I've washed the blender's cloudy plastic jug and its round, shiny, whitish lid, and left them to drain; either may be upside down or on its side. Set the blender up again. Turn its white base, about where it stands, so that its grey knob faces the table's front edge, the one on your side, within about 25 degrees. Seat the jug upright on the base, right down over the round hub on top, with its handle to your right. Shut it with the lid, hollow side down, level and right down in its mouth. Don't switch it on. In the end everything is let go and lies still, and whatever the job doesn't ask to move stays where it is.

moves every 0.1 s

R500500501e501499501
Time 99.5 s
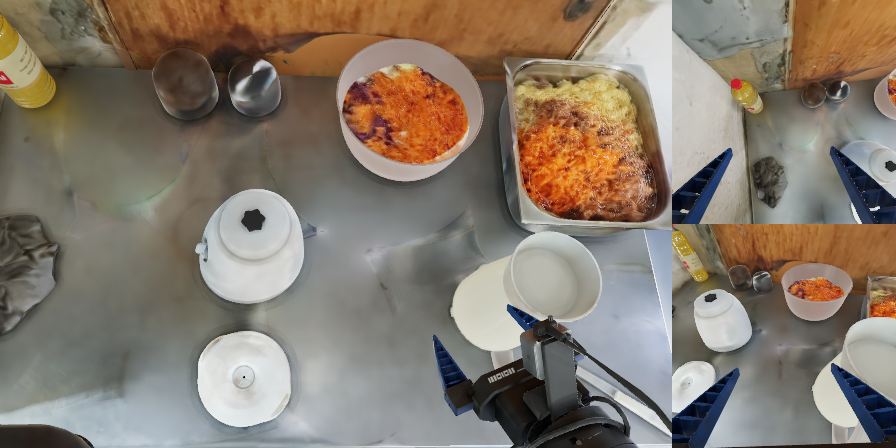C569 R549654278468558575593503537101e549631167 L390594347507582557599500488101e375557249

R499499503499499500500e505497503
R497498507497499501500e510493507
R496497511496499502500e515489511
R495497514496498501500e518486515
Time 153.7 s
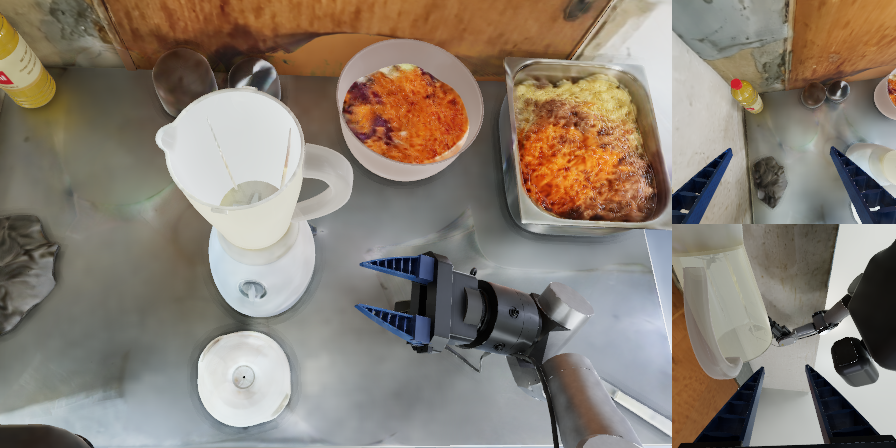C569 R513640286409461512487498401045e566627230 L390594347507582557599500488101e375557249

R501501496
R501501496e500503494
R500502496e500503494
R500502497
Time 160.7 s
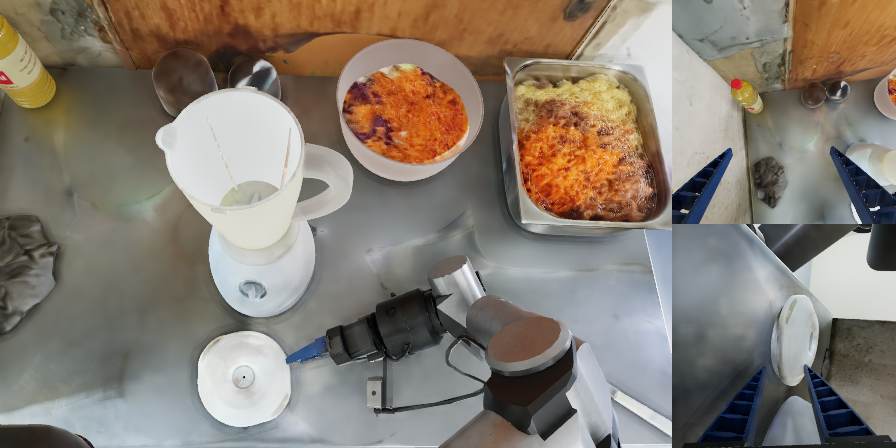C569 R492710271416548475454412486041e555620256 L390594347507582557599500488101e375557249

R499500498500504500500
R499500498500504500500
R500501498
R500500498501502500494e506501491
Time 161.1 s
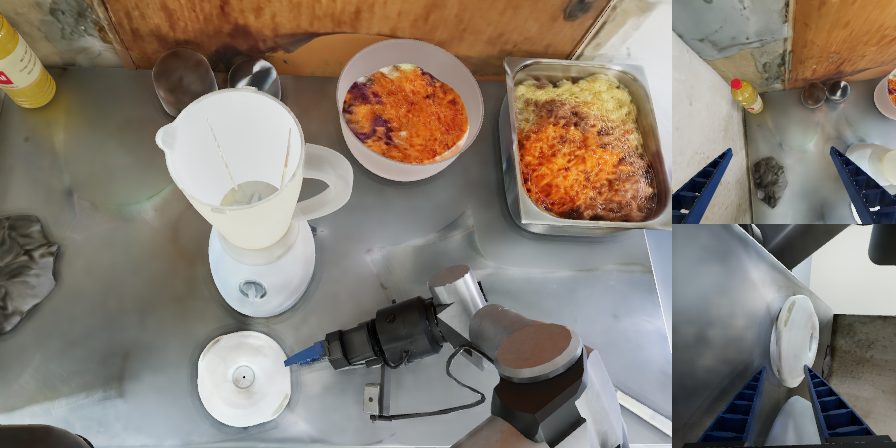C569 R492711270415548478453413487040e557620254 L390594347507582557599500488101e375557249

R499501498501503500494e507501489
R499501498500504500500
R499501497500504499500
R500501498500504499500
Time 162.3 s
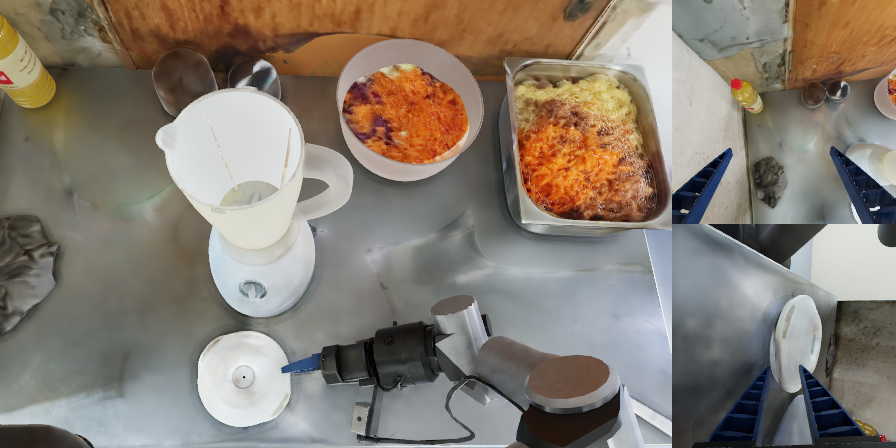C569 R490712267414550490451413494031e561619247 L390594347507582557599500488101e375557249

R499501497500503500500
R499500498
R499500500500502500500
R498500501
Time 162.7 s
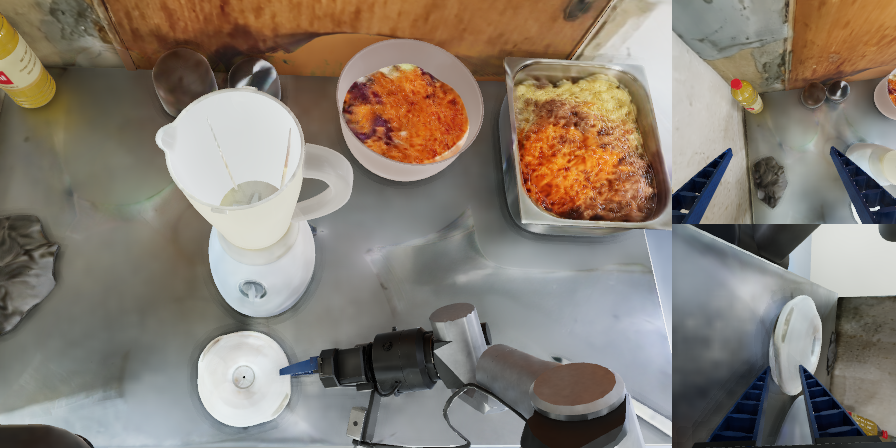C569 R489712266414550492451413496031e562619245 L390594347507582557599500488101e375557249

R498500500
R497500500
R496500500
R496500500
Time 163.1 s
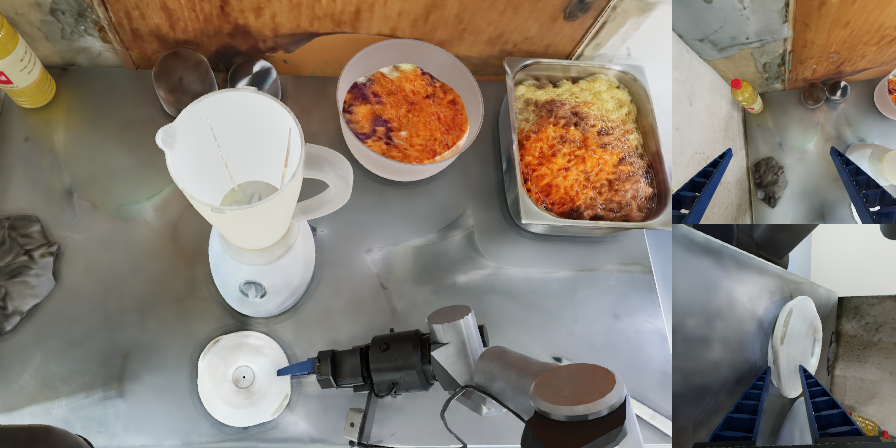C569 R488713266414550492450413496031e562619245 L390594347507582557599500488101e375557249

R496499500
R496499500
R496500501
R496500501
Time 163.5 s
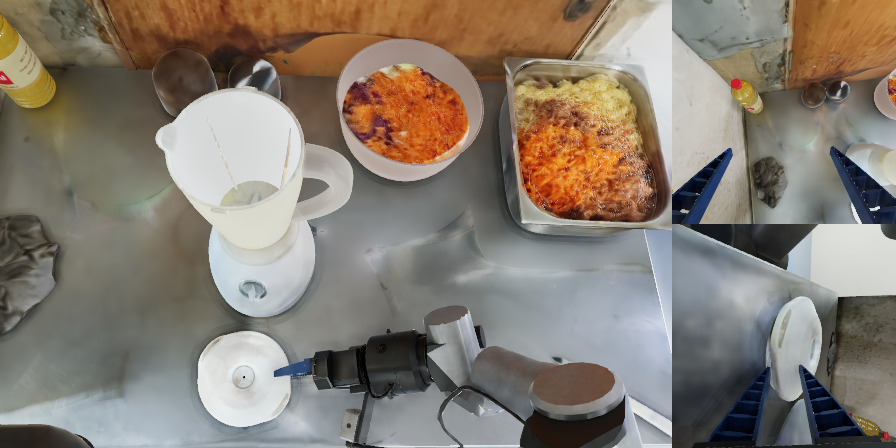C569 R487713266414550492450413496031e562619245 L390594347507582557599500488101e375557249

R496499501
R496499501
R496499501
R497499501
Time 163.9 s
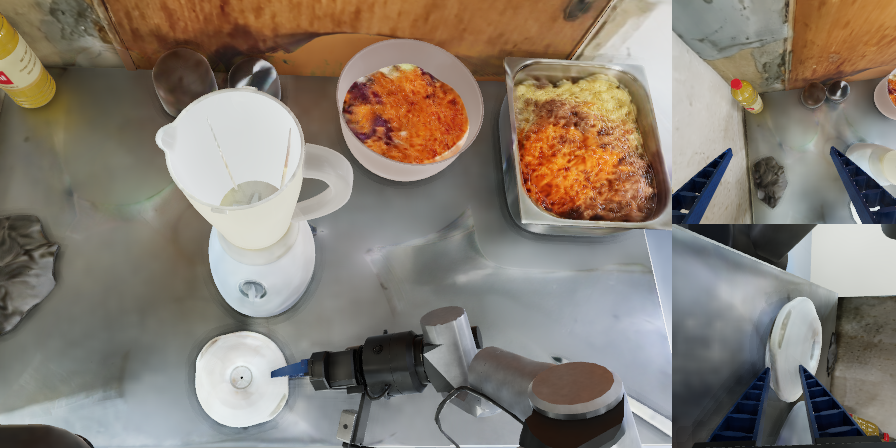C569 R486713265414550492450413496031e562619245 L390594347507582557599500488101e375557249

R499499502
R499499502
R499499502
hold
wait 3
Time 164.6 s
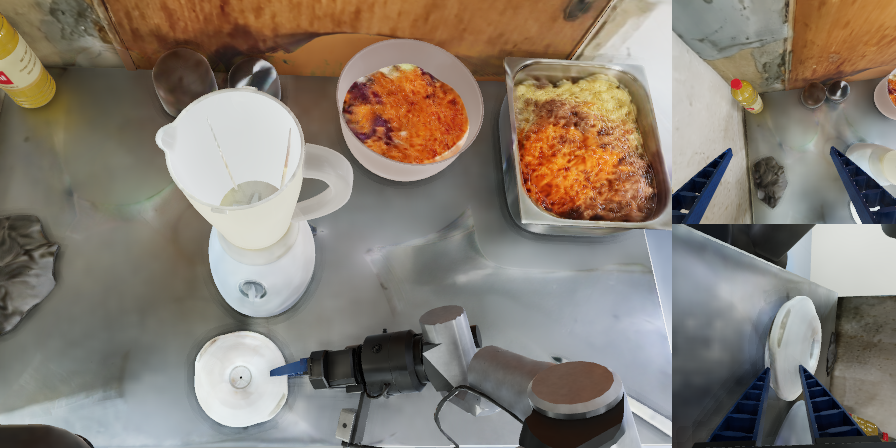C569 R486713266414550493450413496031e562619245 L390594347507582557599500488101e375557249

R500500500500500499469
R500500500500500499469
R501500499500500500484
R502501499500501500486
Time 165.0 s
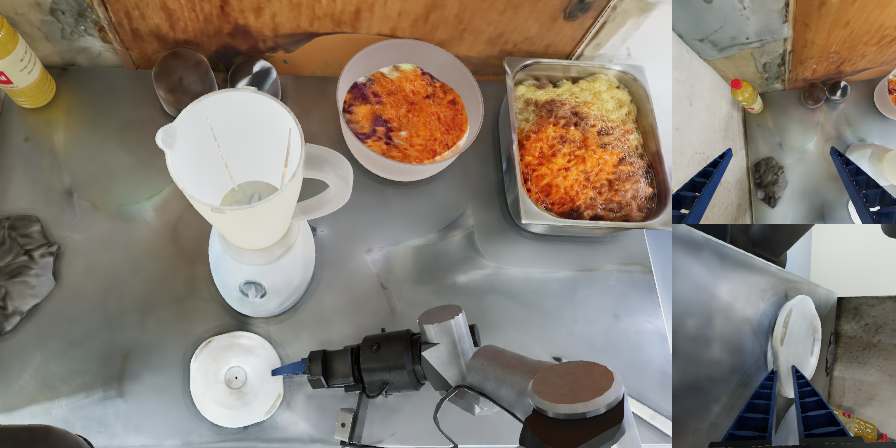C569 R485712266413550493451413495015e562619245 L390594347507582557599500488101e375557249

R502501499500501500486
R502501500500500499486
R501483500
R501466500
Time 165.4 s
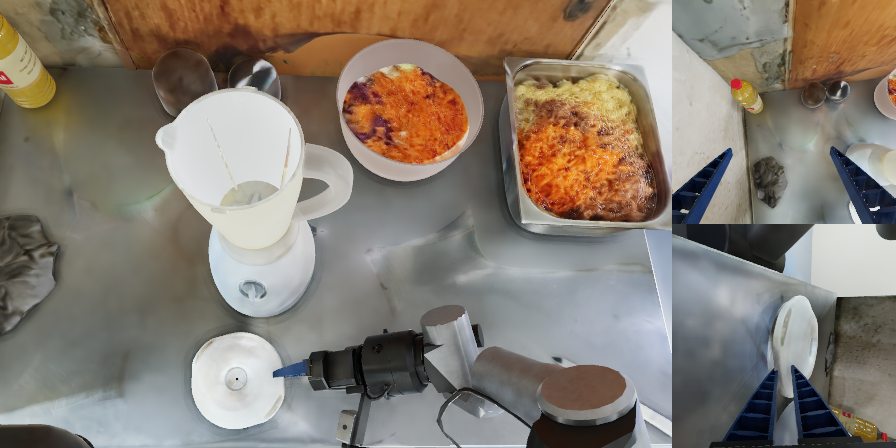C569 R486708265414551493450414496012e563615244 L390594347507582557599500488101e375557249

R499457502501500501487
R499456502501500501491
R499473502501500500493
R498490502501500500495
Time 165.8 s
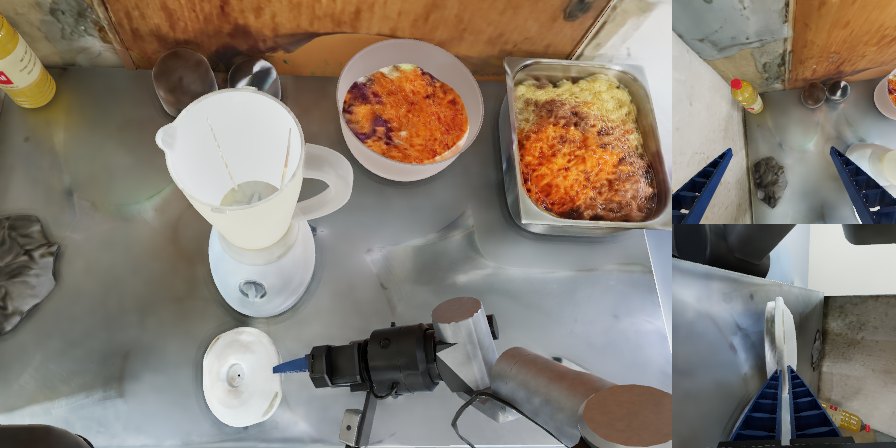C569 R486696266414550494450414495005e565605240 L390594347507582557599500488101e375557249

R498498500500499500495
R499498499499499500495
R498498499
R498498499
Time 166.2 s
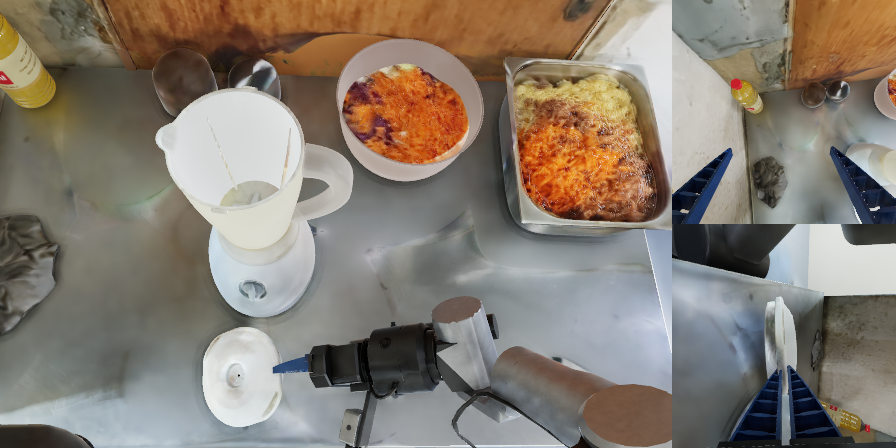C569 R486695266414550493450413496005e565605240 L390594347507582557599500488101e375557249

R498499500
hold
hold
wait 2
R496492503501500503496e500500499
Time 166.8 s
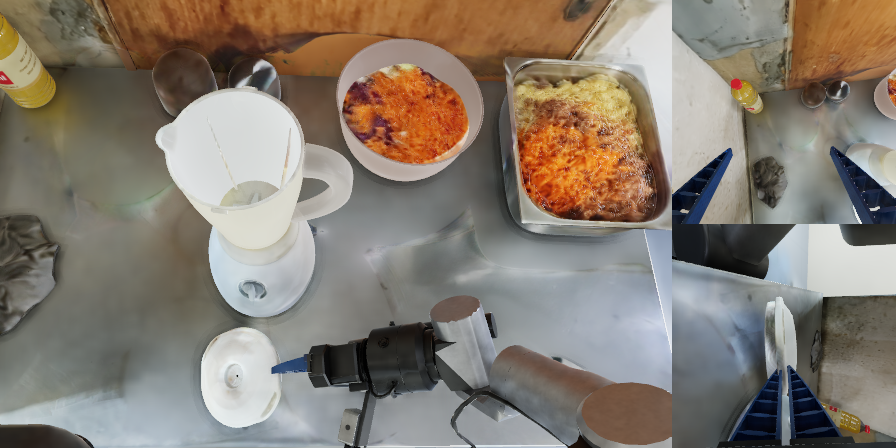C569 R485695266413549493451413496005e565605240 L390594347507582557599500488101e375557249

R487469510504499510496e501498496
R480440516509499519496e502495492
R478413520514499526496e503492488
R483396518518498530496e503491486
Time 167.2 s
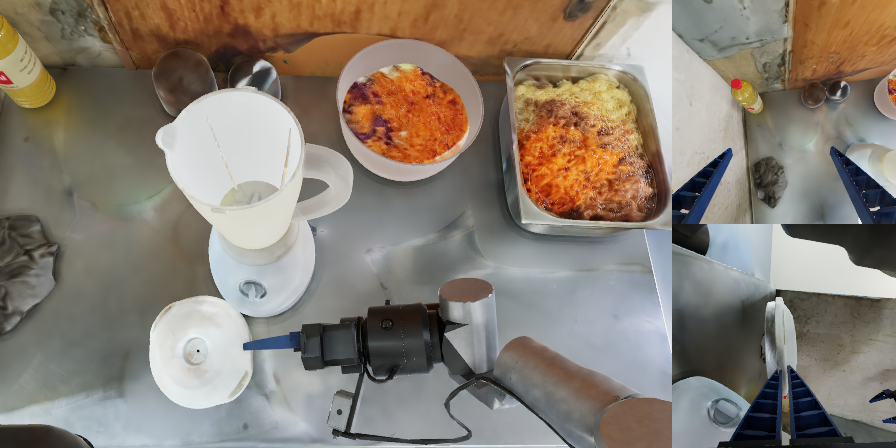C569 R476665273402520496482403482005e566603237 L390594347507582557599500488101e375557249

R491386513521497531496e503490486
R501388504522497530496e502489486
R508401496521498527496e502490487
R511425492517499520496e501492489
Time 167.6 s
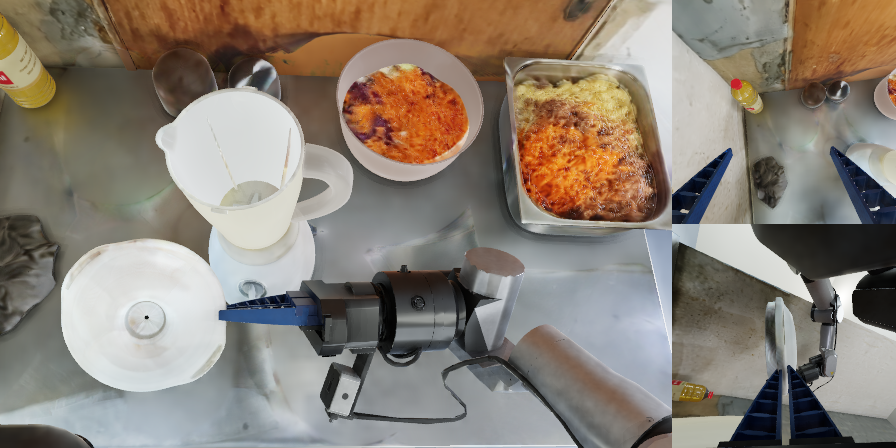C569 R477621274403478491524414455005e566599233 L390594347507582557599500488101e375557249

R508455493510499512496e501494493
R503484497504500504496e500498497
R501498499
hold
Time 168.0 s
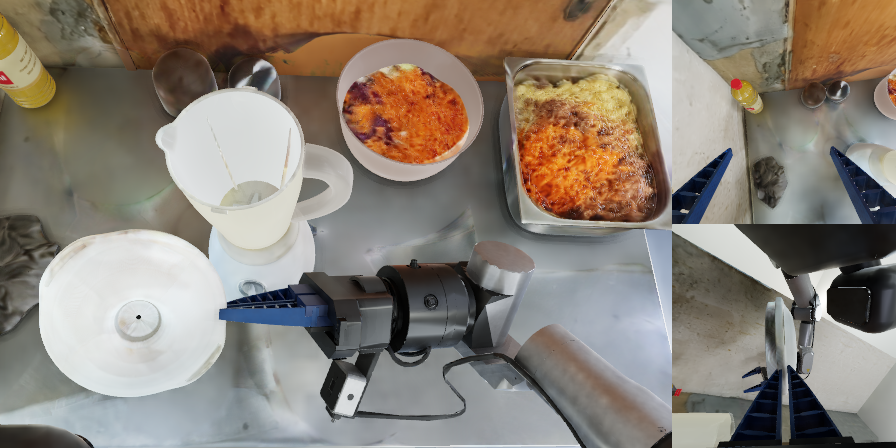C569 R478613273405471489530418451005e567598231 L390594347507582557599500488101e375557249

hold
hold
R502498505499503500496e500498496
R508489519494510500496e501490485
R516480534487519499496e499479472
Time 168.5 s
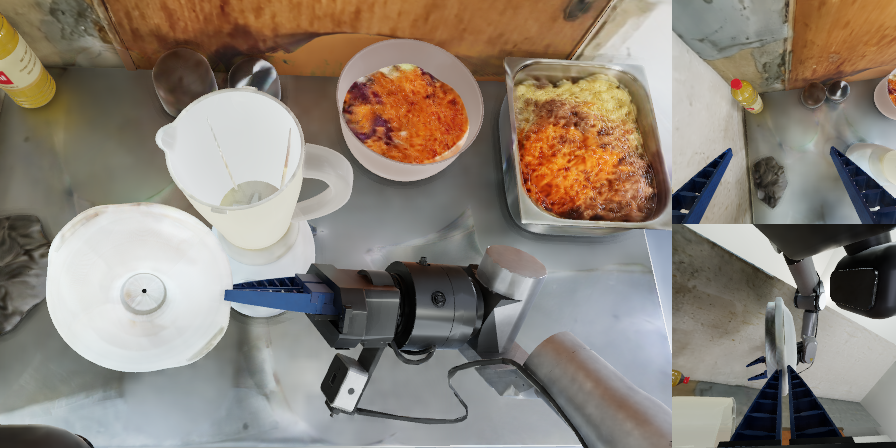C569 R480610279404471502525415454005e566594227 L390594347507582557599500488101e375557249

R523475543482524498496e495468463
R526476546478526497496e487458463
R523484544475525496496e479450469
R516495538474522495496e472449478
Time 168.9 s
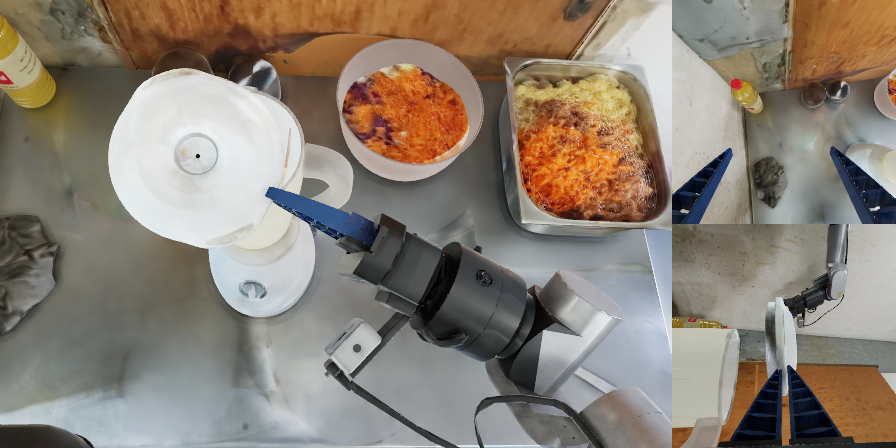C569 R490600299412484544507403479005e561578213 L390594347507582557599500488101e375557249

R509505530476518495496e470454488
R503511521480513496496e473464495
R500511511487508497496e482478500
R499506503495503499496e492491500
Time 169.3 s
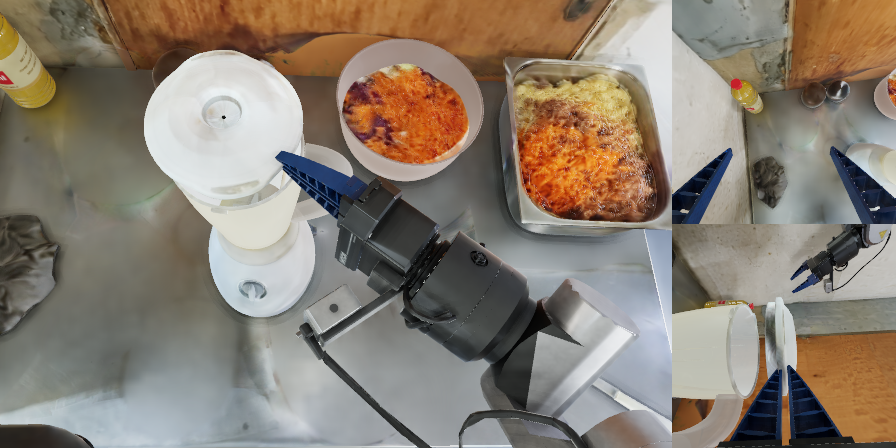C569 R491603306420501561500400501005e552565210 L390594347507582557599500488101e375557249

R499502500
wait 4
R501501500
R501503500
R501504501
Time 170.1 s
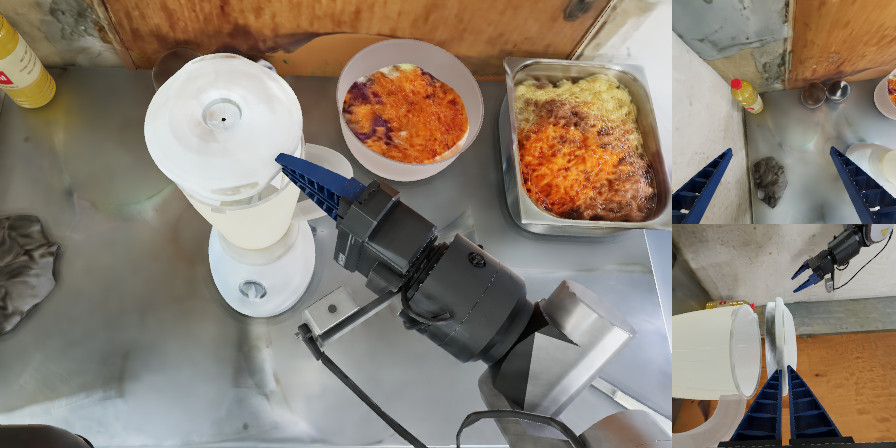C569 R491604306420501561500400502005e552565211 L390594347507582557599500488101e375557249

R501504501
R501504501
R502505501
R502505501
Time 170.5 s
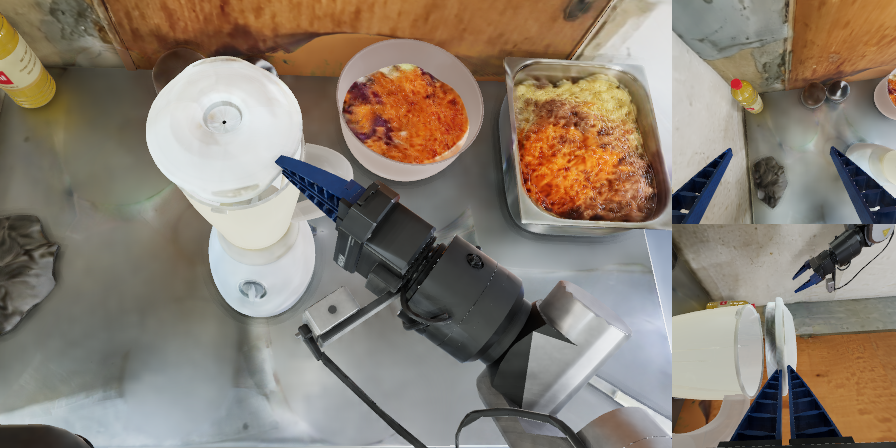C569 R491605306420501560500400502005e553566211 L390594347507582557599500488101e375557249

R502504501
R502504501
R502505501
R501504501
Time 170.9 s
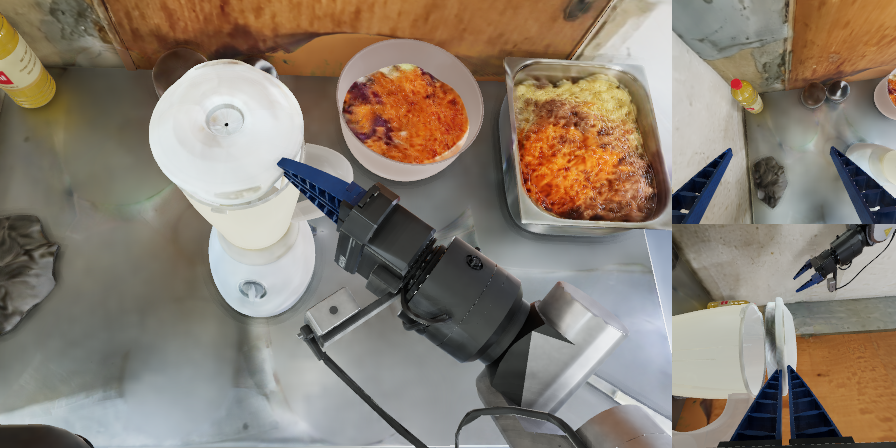C569 R491607307420501560500400502005e554567212 L390594347507582557599500488101e375557249

R501504501
R502504500501500500496
R502504500
R501504501
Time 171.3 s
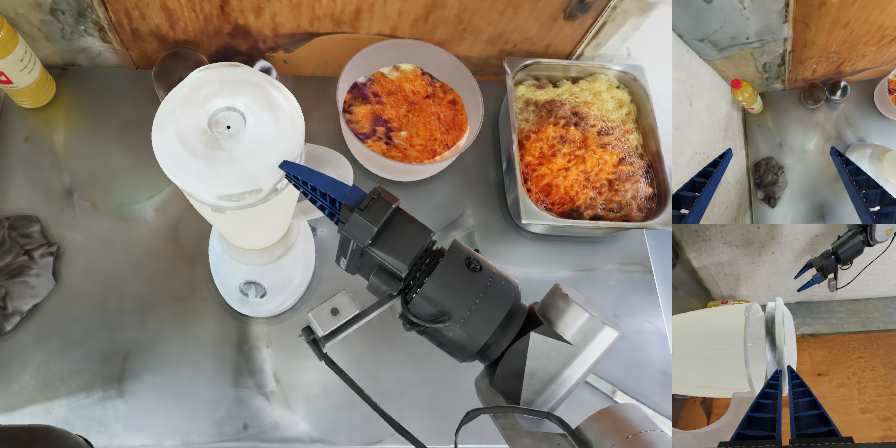C569 R491608307420500560500400501005e555568212 L390594347507582557599500488101e375557249

R501504501
R502505501
R502505501
R502504501
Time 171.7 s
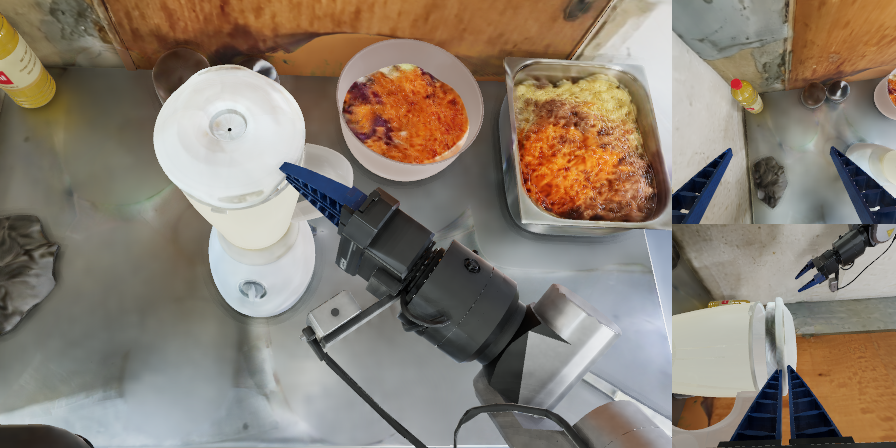C569 R491609307420500560501400501005e556569213 L390594347507582557599500488101e375557249

R501504501
R501504501
R501504500
R501505500
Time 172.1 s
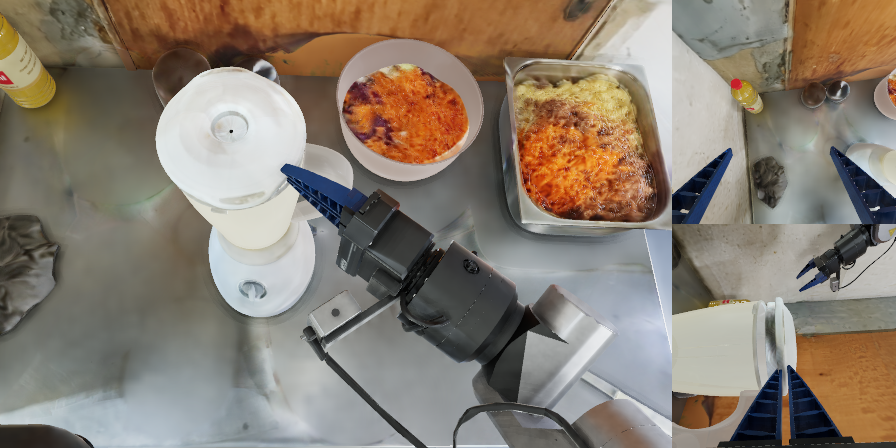C569 R492610307420500560500400501005e556569214 L390594347507582557599500488101e375557249

R501505500
R501505500
R501505501
R501505501
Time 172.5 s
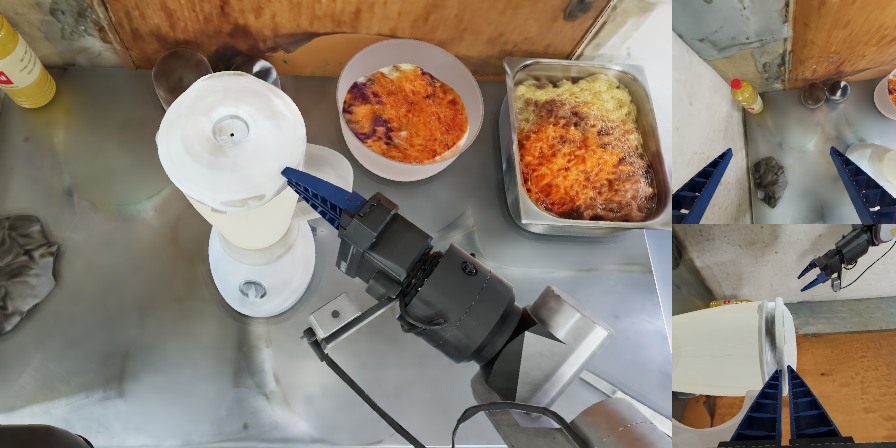C569 R492612307420500560501400501005e557570214 L390594347507582557599500488101e375557249

R501504501
R501504500
R501505500
R501505500
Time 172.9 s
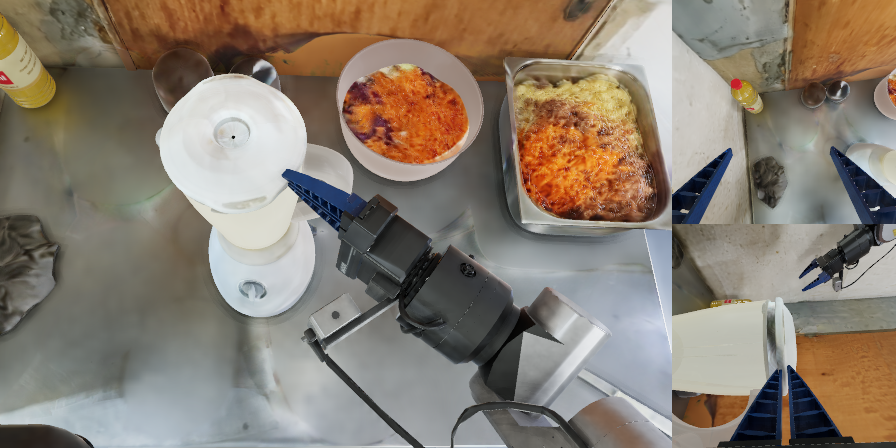C569 R492613307420500560500400501005e557571215 L390594347507582557599500488101e375557249

R501505500
R501505501
R501504501
R501504501
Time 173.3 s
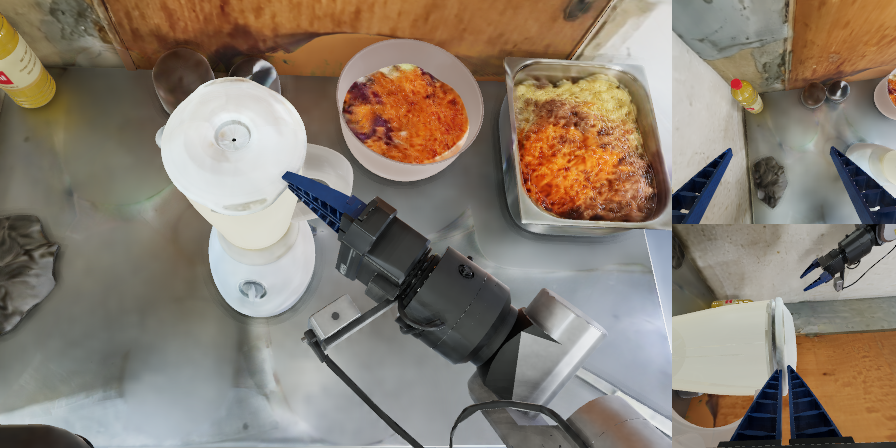C569 R492614307420500560501400501005e558572215 L390594347507582557599500488101e375557249

R501505500
R501505500
R500505500
R500505500
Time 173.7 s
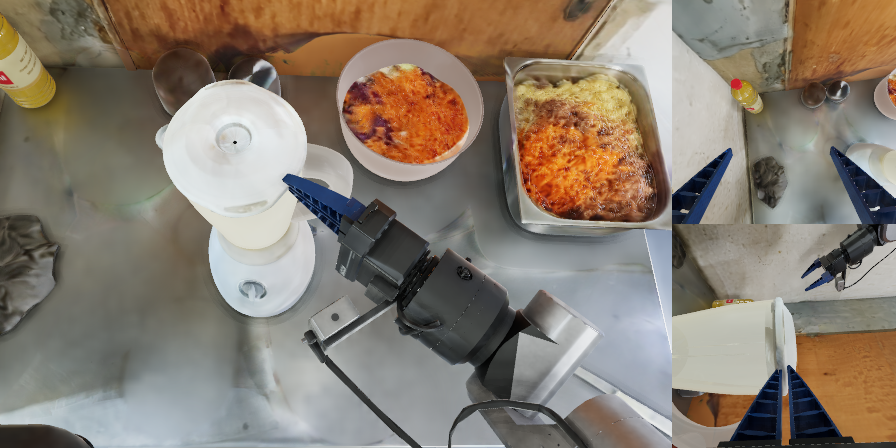C569 R492615307420500560500400500005e558573216 L390594347507582557599500488101e375557249

R501505500
R500500500
R500500500500500500496
hold
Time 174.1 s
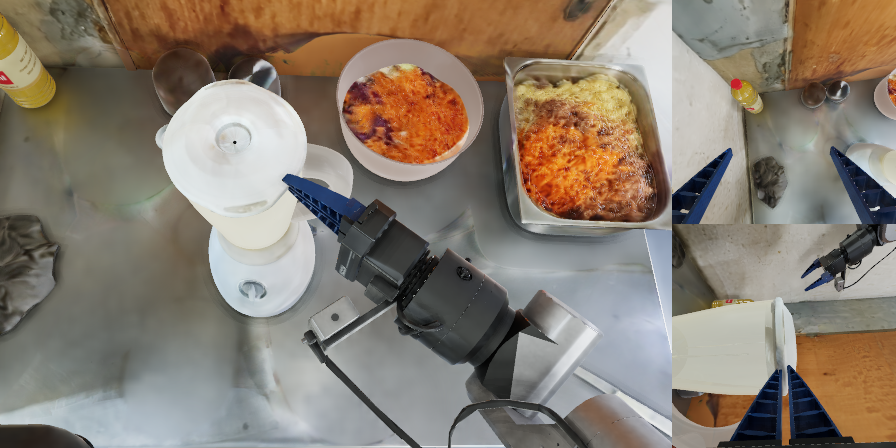C569 R492615307420500560501400500005e559573216 L390594347507582557599500488101e375557249

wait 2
R500501500500500500514
R500501500500500500514
R500501500500500500510
R500504500
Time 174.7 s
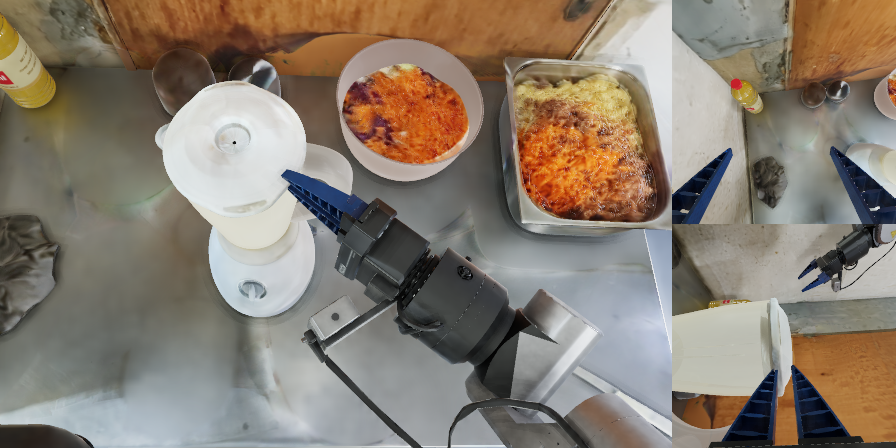C569 R492614307420498560502400499014e559573216 L390594347507582557599500488101e375557249

R501505500
R501505500
R503505498
R506505496
R507505495
R507504496
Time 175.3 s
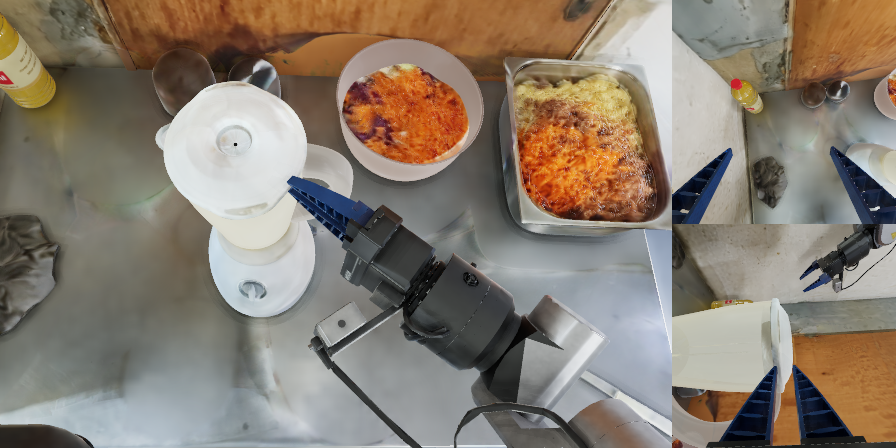C569 R493615305420499560501400500017e558572215 L390594347507582557599500488101e375557249

R506501496
R506501497
R505501498
R505501498
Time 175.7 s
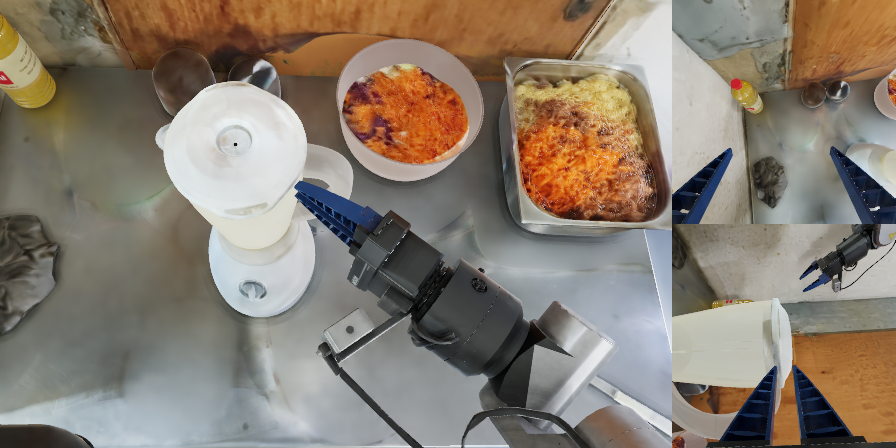C569 R495615304420499560501400500017e557571215 L390594347507582557599500488101e375557249

R504501497
R504501498
R504501498
R504501498
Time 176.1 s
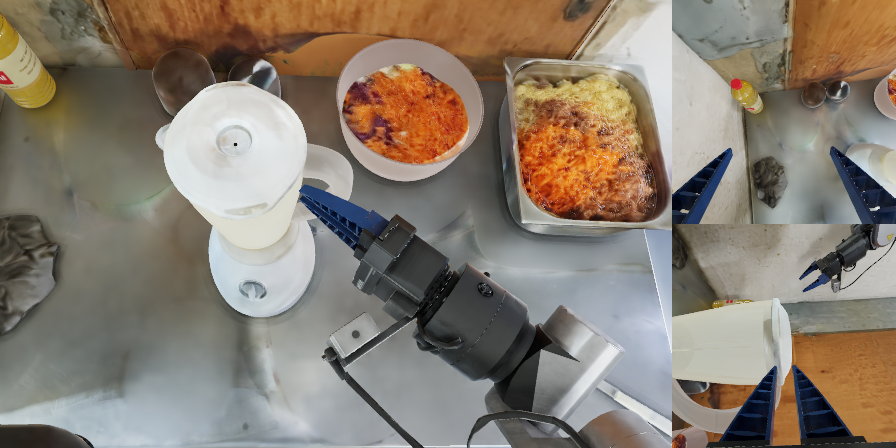C569 R496615303420499560501400500017e557571214 L390594347507582557599500488101e375557249

R504501498
R504501498
R504501498
R504501498
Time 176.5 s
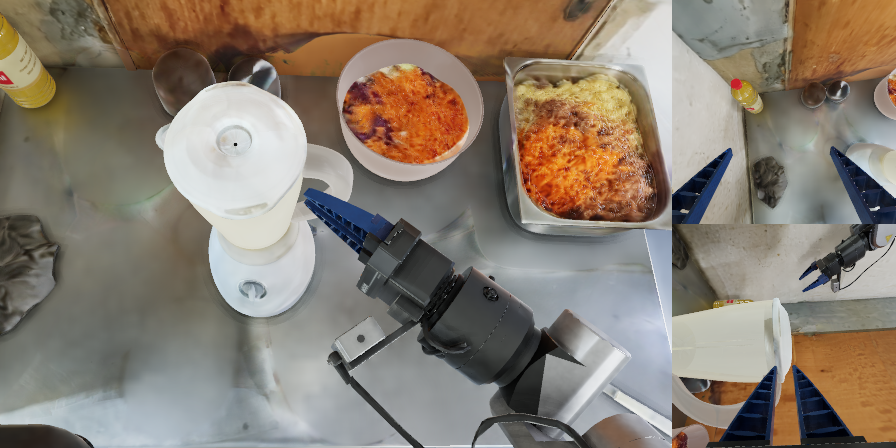C569 R497616302420499560501400500017e557570214 L390594347507582557599500488101e375557249

R504500498
R504500498
R504501498
R502501499
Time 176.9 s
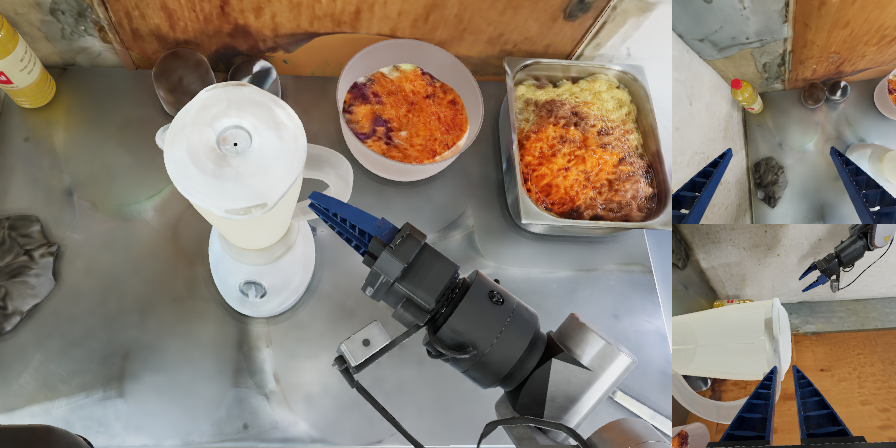C569 R498615302420499560501400500017e556570214 L390594347507582557599500488101e375557249

hold
hold
hold
hold
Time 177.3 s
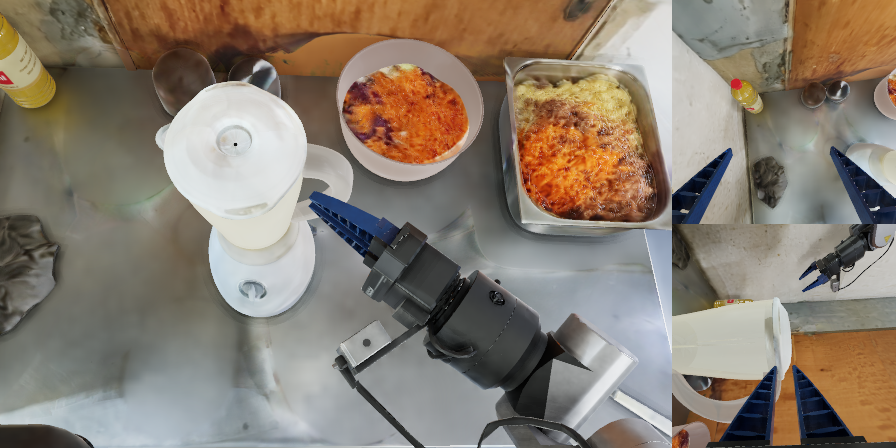C569 R498615302420499560501400500017e556569214 L390594347507582557599500488101e375557249

hold
hold
hold
hold
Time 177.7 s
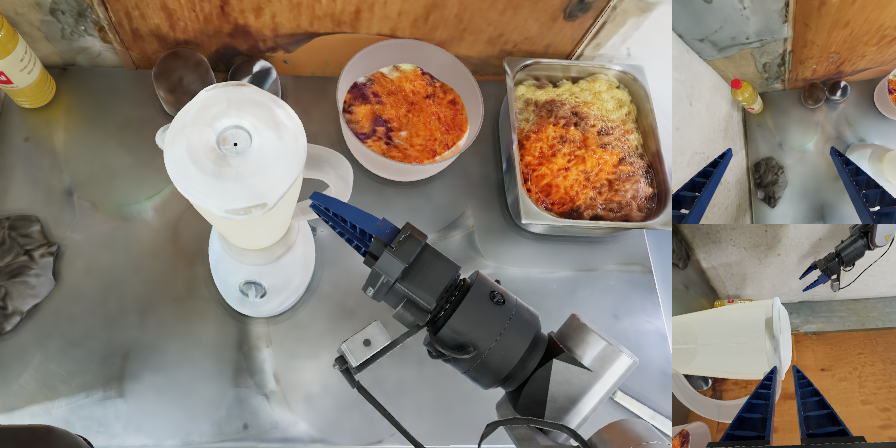C569 R499616302420499560501400500017e556569214 L390594347507582557599500488101e375557249

hold
hold
hold
hold
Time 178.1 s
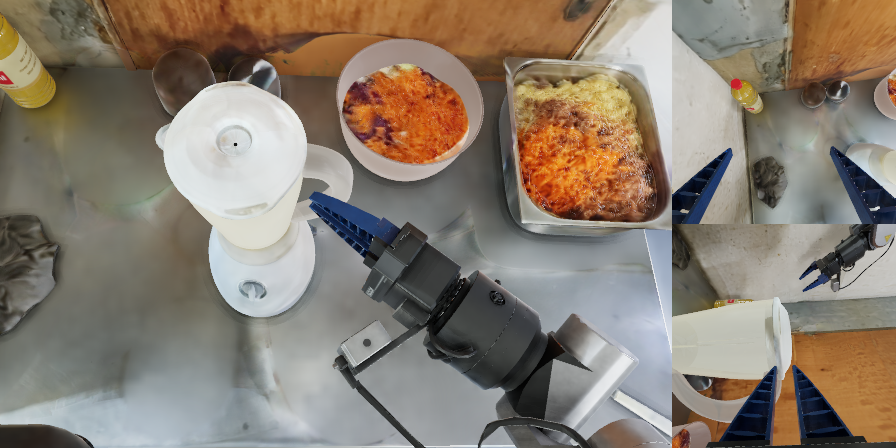C569 R499616302420499560501400500017e556569214 L390594347507582557599500488101e375557249

done
